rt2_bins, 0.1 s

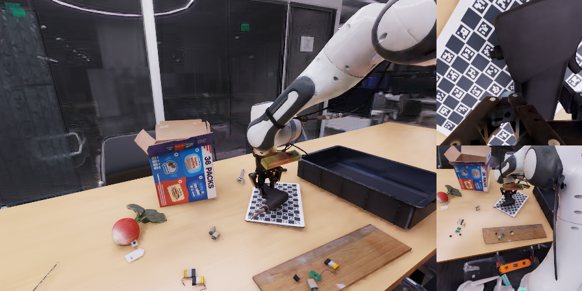R 654 -38 60, -6 -8 -100, 14 99 -9, 45. Camera 106 480 506, 83 -46 -32, -49 -87 -2

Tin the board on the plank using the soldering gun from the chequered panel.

0 117 127 134 123 126 128 241
